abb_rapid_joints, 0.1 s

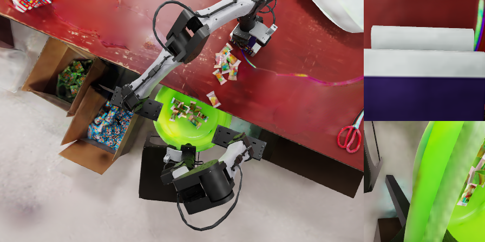R joints 136 123 41 -23 21 34, -98 -44 -102, 43 10 -90, 87 23 44, 15. L joints -34 149 134 -70 20 71, 402 -108 29, -13 -32 -94, -96 28 3, 62. Camera -13 -4 865, 2 3 -100, 36 -93 -2
T_ROB_R: MoveAbsJ [136.4,122.5,40.6,-22.6,21.2,33.7], vmax, fine, tool0;
T_ROB_R: g_MoveTo 14.6;
T_ROB_L: MoveAbsJ [-33.9,149.4,134.5,-70.2,19.7,71.1], vmax, fine, tool0;
T_ROB_L: g_MoveTo 62.4;

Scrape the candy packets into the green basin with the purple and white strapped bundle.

T_ROB_R: g_MoveTo 0.0;
T_ROB_L: MoveAbsJ [-34.6,140.8,121.4,-64.2,18.6,70.1], vmax, fine, tool0;
T_ROB_L: g_MoveTo 63.0;
